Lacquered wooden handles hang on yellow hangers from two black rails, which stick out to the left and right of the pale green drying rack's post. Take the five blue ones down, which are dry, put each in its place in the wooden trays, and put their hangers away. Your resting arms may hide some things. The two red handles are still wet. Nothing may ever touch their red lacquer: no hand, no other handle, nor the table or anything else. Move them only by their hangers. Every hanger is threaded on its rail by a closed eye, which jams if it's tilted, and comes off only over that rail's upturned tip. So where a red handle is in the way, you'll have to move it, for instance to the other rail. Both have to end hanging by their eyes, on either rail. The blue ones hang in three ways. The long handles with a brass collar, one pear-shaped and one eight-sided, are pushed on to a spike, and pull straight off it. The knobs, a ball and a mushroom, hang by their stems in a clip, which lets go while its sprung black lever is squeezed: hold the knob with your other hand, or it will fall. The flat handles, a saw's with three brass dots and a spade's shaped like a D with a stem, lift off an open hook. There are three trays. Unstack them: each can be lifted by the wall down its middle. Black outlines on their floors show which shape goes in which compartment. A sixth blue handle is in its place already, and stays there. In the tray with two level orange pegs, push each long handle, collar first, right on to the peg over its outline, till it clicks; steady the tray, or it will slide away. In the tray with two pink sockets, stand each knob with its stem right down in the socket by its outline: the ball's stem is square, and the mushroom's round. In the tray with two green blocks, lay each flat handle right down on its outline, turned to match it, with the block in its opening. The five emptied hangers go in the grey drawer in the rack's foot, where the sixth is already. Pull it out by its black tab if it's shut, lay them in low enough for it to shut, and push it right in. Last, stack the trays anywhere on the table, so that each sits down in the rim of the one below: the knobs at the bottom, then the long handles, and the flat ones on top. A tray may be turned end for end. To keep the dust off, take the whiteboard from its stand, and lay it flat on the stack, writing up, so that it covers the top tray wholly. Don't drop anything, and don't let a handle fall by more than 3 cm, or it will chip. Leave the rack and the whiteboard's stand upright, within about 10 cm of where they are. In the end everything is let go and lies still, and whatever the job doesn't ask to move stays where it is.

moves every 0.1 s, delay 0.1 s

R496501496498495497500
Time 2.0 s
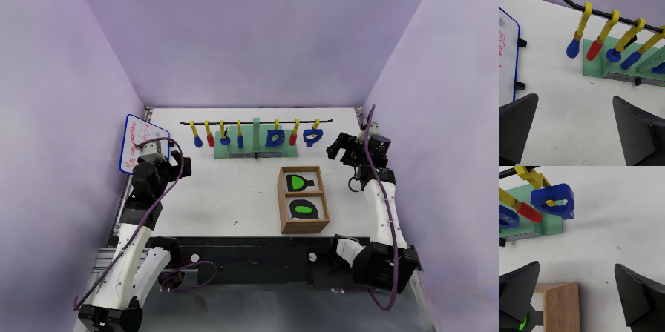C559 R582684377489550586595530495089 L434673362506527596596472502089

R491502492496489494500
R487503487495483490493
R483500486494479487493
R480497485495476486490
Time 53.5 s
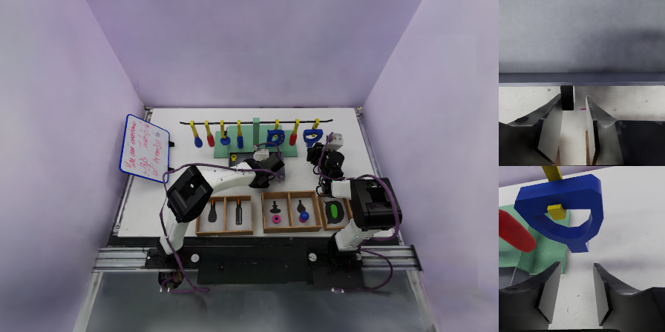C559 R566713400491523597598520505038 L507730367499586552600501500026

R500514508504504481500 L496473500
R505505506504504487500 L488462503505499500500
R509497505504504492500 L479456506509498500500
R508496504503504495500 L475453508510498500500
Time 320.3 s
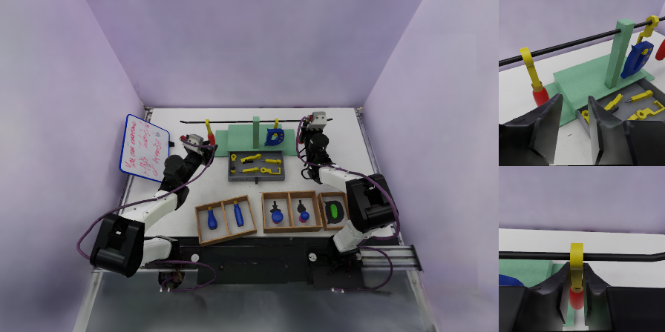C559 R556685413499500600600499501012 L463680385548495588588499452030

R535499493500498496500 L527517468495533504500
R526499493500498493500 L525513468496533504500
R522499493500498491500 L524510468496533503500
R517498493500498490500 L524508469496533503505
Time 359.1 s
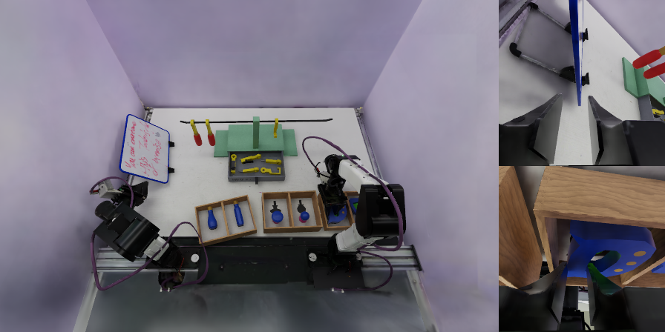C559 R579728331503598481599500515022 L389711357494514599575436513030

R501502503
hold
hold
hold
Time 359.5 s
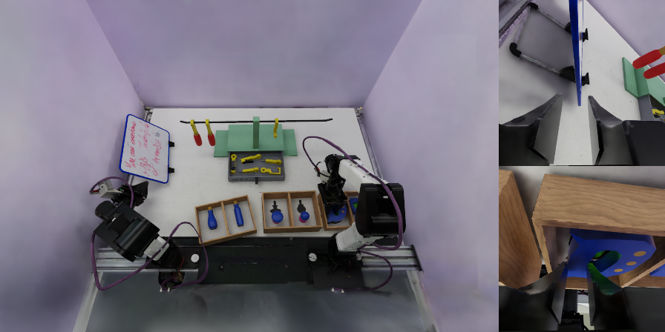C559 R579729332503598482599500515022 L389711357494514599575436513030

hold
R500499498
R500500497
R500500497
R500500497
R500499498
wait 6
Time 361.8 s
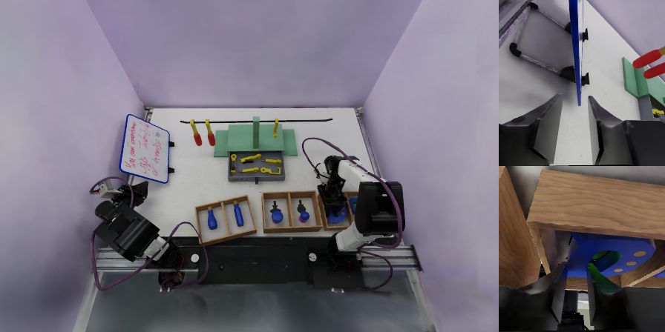C559 R579730331503598479599500515022 L389711357494514599575436513030

R500503498
R501505499
R500507499499501499490
R500508500
R500510501500501499490
R501510501
R501510501
R501509500
R500509499
R500509499
R500509499
R501508500
R501508500
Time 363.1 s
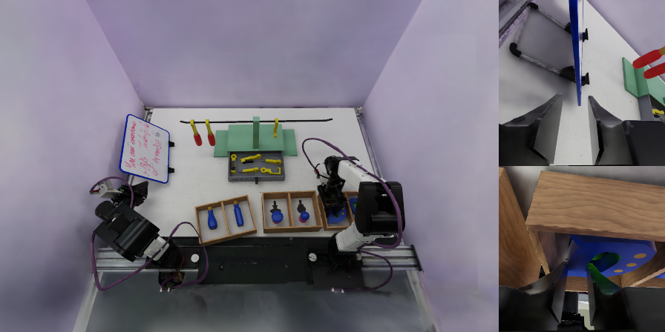C559 R579730331503598480599500515022 L389711357494514599575436513030

R501507500
R500507500
R500507500
R500507500
R501507500
R501507500
R501507500
R501507500
R501507500
R500506501
R500505502
R500504503
R500504504
R500504505
R500504506
R500504506
R500504506
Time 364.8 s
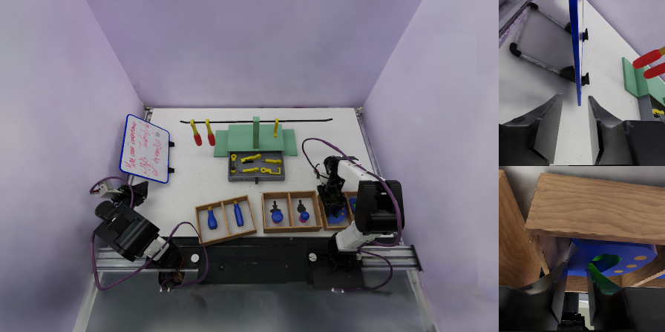C559 R579730331503598479599500514022 L389711357494514599575436513030

R501505505
R501506504
R501508503
R501509501
R500509501
R500509502
R501508502
R501508502
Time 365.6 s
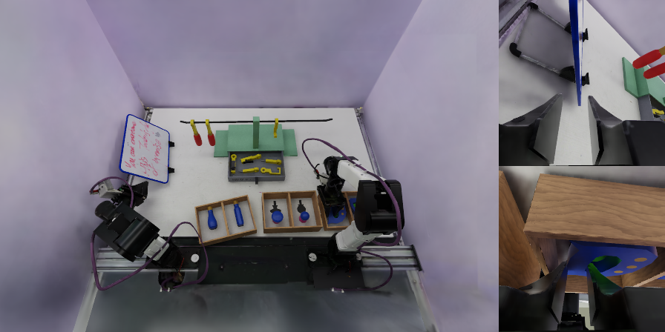C559 R579731331503598478599500514022 L389711357494514599575436513030

R501508502
R500508502
R500508502
R501508502
R501508502
R501508502
R500507502
R501507502
R501508502
R500503502
R500498503
R500498504
R500498506
R500498507
R500498507
R500498507
R500498507
R500498507
R500499507
R500499507
R500499506
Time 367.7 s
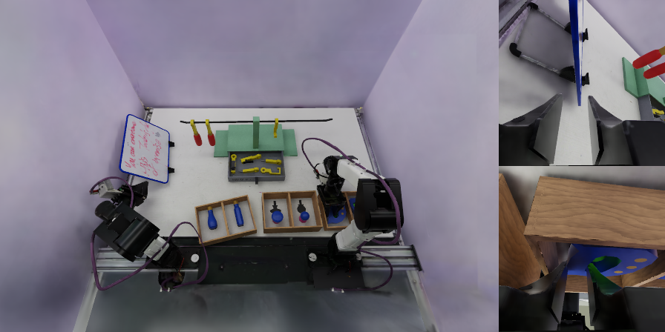C559 R579731331503597477599500514022 L389711357494514599575436513030

R500498504
R500498503
R500498503
R500499503
R500499502
R500499502
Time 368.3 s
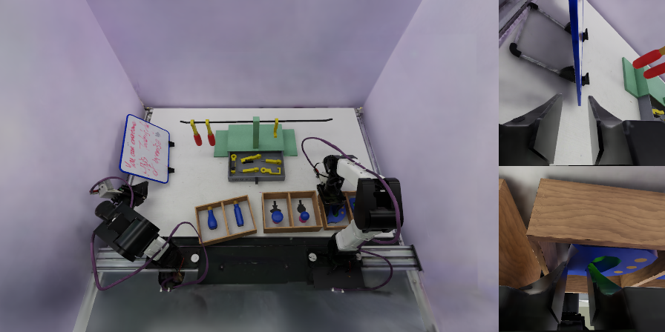C559 R579731332503598478599500514022 L389711357494514599575436513030

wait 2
R500500501498499501490
R500501501494499502490
R500503500493499502490
R499506496491499502490
R499509493493499502490
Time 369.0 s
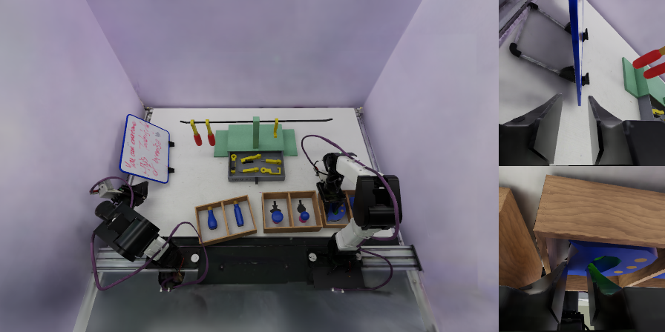C559 R579730334503597477599500514022 L389711357494514599575436513030

R499509493495499502490
R499508493496500502490
R499508493496500502490
R499508492495499502490
R499508491495499502490
R499508491495499502490
R499507491495499502490
R499507491495499502490
R499507491495499502490
R499507492495499502490
R498507492495499502490
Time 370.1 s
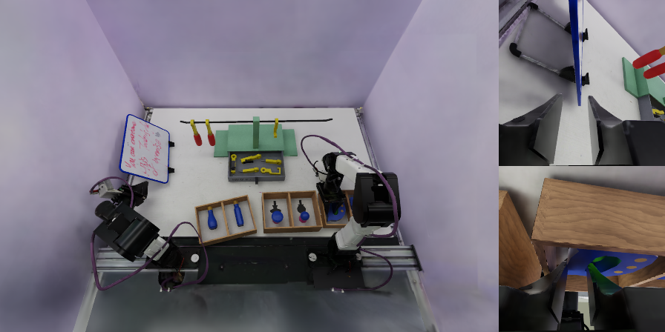C559 R579731334503597475599500514022 L389711357494514599575436513030

R498507492496500502490
R498507492496500502490
R499507492496500502490
R499504495496501503490
R499502498496501503490
R499504498496501503490
R499506498497501502490
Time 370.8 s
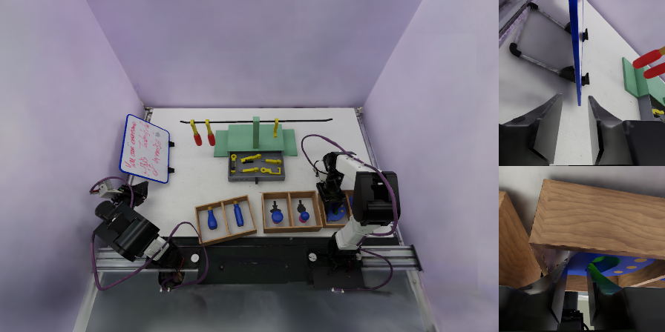C559 R579731334502596473599502514022 L389711357494514599575436513030

R499506498
R499506498
R499506498
R499506498
R499506498
R499506498
R499506498
R499506498
R499506498
R499506498
R499506498
R499506498
R499506497
R499506498498501502514
R499506498499501502508
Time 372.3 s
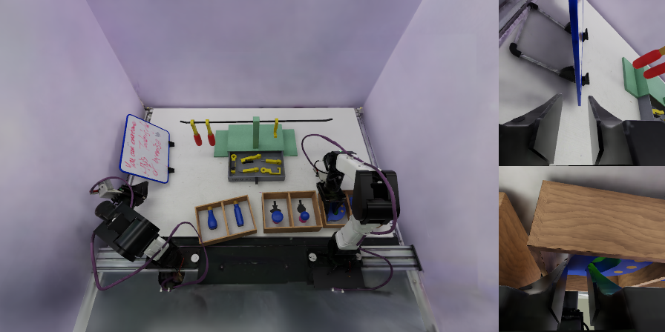C559 R579731334502596472599502514022 L389711357494514599575436513030

R499506498499501502507
R496506497498501503500
R496505497
R497505497
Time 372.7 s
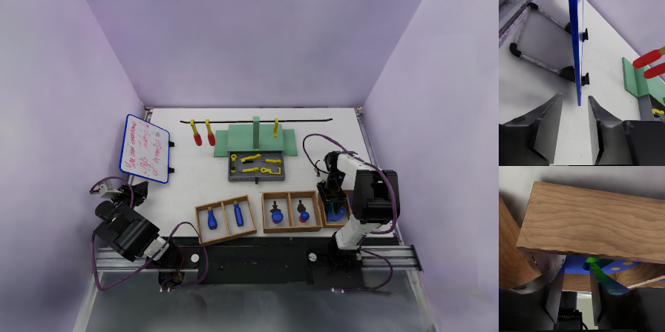C559 R580731334502596472599502513029 L389711357494514599575436513030

R497505497
R497505497
R497505497
R497505497
R497505497
R497505497
R497505497
R497505497
R497505497
R497505497
R497505497
R497505497
R497505497
R497489498
R497474499
R491461507504500502500
R486450513510501502500
R479454515516501502500
R474461516519503502500
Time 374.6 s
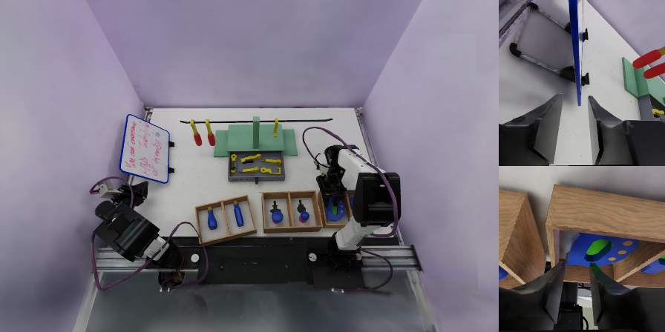C559 R578724340501598481599502515029 L389711357494514599575436513030

R472470517520504502500
R471476522521505503500
R472477528525506503500
R472476535528507503500
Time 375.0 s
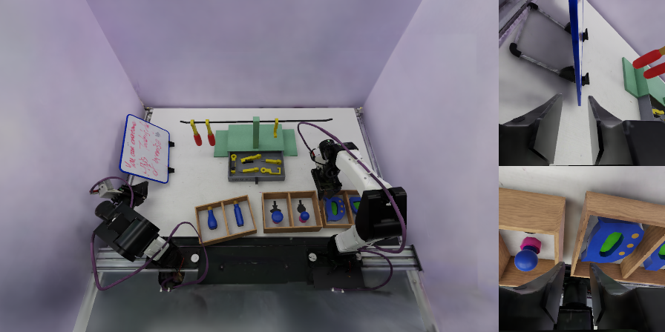C559 R570716344499600499599501516029 L389711357494514599575436513030

R472475537530507504500
R473475538530507503500
R475476539530507502500
R476477539530507502500
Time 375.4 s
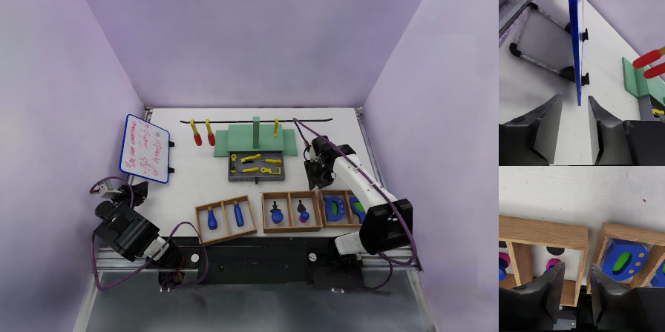C559 R560710353495597525599501515029 L389711357494514599575436513030

R477478539530507502505
R478478539531508502505
R478476541532508502505
R477473542533508503500
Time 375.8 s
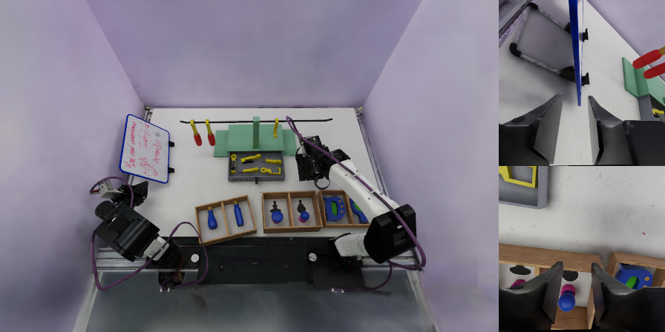C559 R552707362494588547599499514033 L389711357494514599575436513030

R478471543534508504500
R478469544535508504500
R478466544535508505500
R478463545536508505500
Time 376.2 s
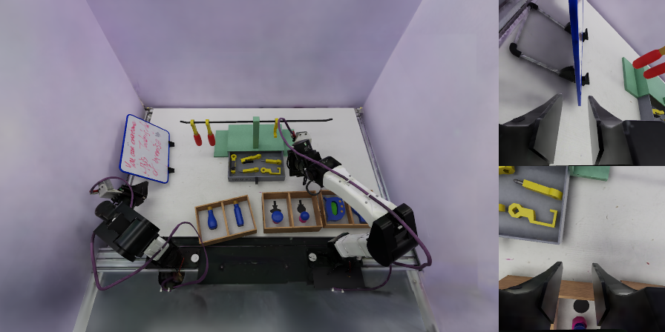C559 R544704371494573568599497513034 L389711357494514599575436513030

R477462545536509506500
R478464544535509505500
R478466543535508505500
R479464542535507505500
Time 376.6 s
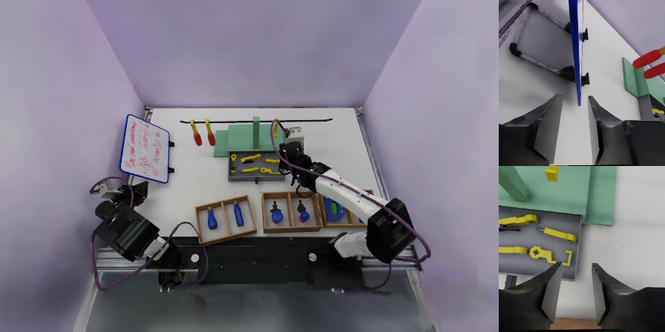C559 R535699381493552585600497509034 L389711357494514599575436513030

R481462540534507505500
R483460537532507505500
R486461531529506505500
R493466521522505505500
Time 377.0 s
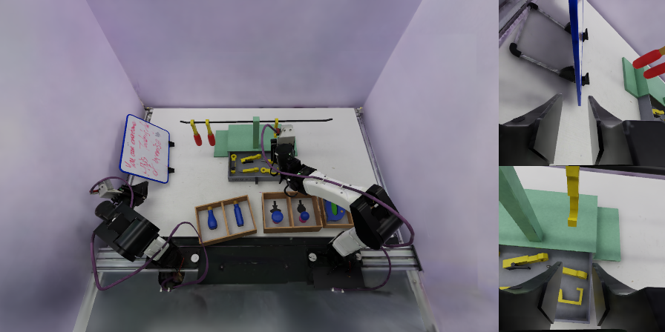C559 R527695392495530595600496507034 L389711357494514599575436513030

R499470517517505505500
R502475515512504504500
R503480515509504504500
R502483515508503503500
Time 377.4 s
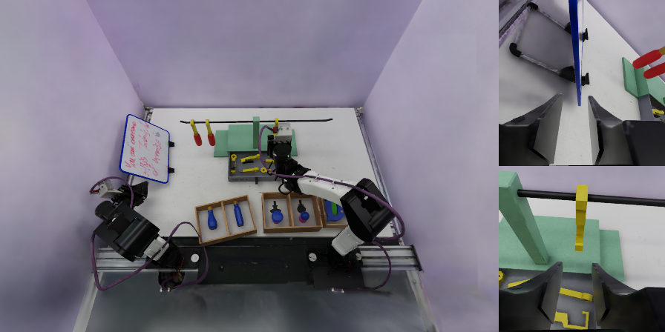C559 R525692396495518598600497505034 L389711357494514599575436513030

R502480516508503503500
R502476517508503504500
R502475517508503504500
R501476515508502504500
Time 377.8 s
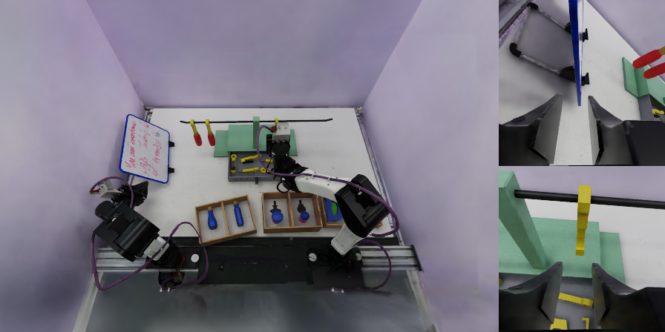C559 R524692399496517599600496504034 L389711357494514599575436513030

R502479512507502504500
R502480509506502504500
R502480507506502504500
R501479507506501504500
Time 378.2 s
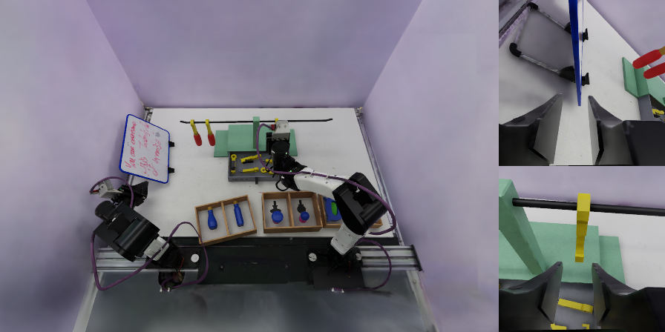C559 R524692401497515599600496504034 L389711357494514599575436513030

R502480506506501504500
R502481506506501504500
R502482505505501504500
R501486504504501503500
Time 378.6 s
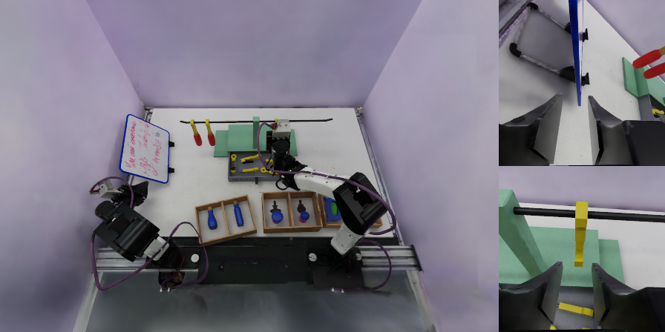C559 R525690402497513599600497503034 L389711357494514599575436513030

R500491501
R500496500
hold
hold
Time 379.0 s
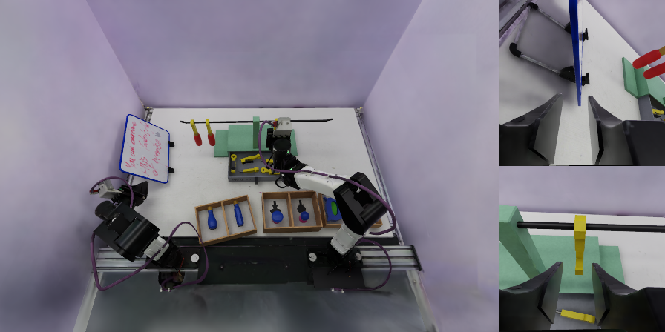C559 R524687403498510599600500502034 L389711357494514599575436513030

hold
R501498507
R501496515499501499500
R501496521498501499493
R500503524496500498493
R499517519494499496494
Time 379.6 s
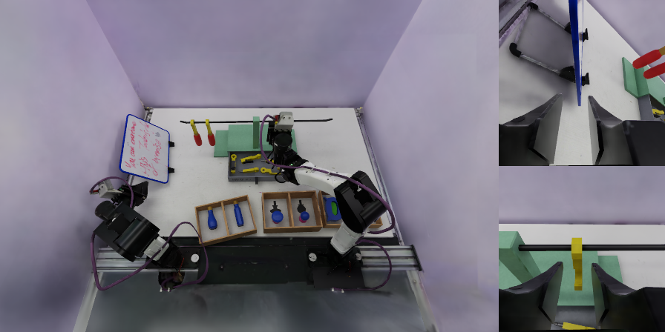C559 R525681407500506600600503500031 L389711357494514599575436513030

R498523516493498495500
R498522510494498496500
R498516506495498497500
R498513502496498497500
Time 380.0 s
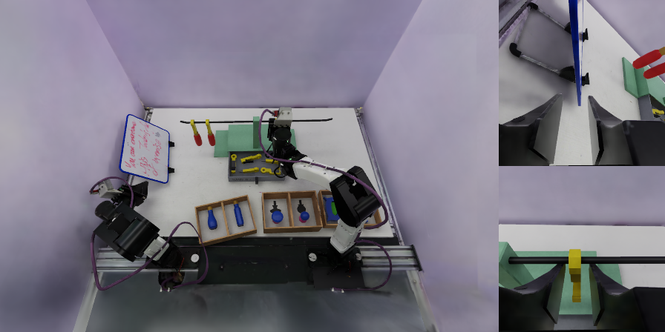C559 R525683412500508600600501500028 L389711357494514599575436513030

R497512501496498497500
R497512501496499497500
R497512501496499498500
R498512500496499498473
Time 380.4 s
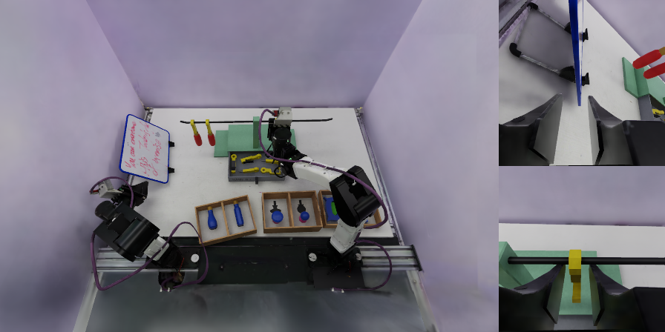C559 R525683412499508600600501501028 L389711357494514599575436513030

R499510500497499498473
R499506499498499499482
R500505499498500499490
R500505499498500499489
